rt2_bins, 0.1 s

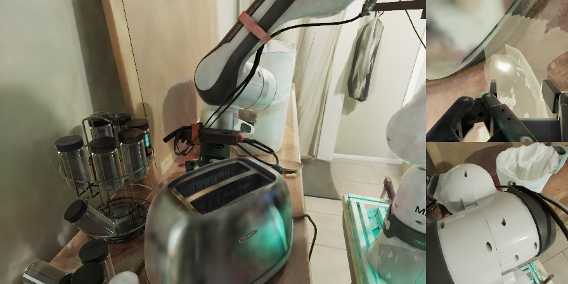R 443 44 19, -2 43 -90, 100 -2 -3, 55. Camera 272 532 426, 28 -86 -43, -95 -30 -2

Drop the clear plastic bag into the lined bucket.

0 128 128 128 128 128 129 202
